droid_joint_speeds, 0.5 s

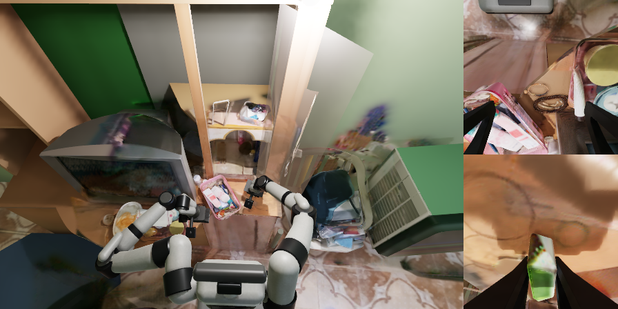R joints -58 21 -78 -63 -48 -19 -50, 511 -104 34, 21 -8 -98, 35 94 0, 24. L joints -3 73 -7 -142 -24 -51 -91, 298 179 159, -1 -2 -100, -1 100 -2, 89. Camera -108 -20 1325, 56 4 -83, 4 -100 -1

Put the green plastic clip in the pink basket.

[-0.22, 0.17, -0.11, -0.39, 0.07, -0.10, -0.04, 0.87, 0.00, 0.00, 0.00, 0.00, 0.00, 0.00, 0.00, 0.01]
